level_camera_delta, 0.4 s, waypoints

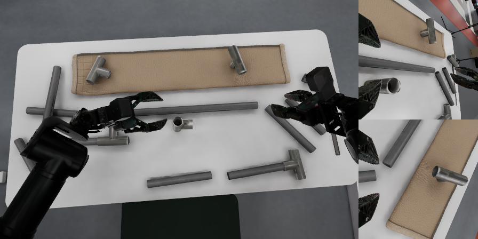R 349 749 234, -28 85 44, 82 -2 57, 52. L -30 732 197, 80 54 27, 24 14 -96, 58. Camera 842, 3 97 22, 100 -3 0

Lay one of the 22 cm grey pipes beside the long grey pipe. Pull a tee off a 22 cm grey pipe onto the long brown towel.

R576517412499483502501 L521477445493465464501
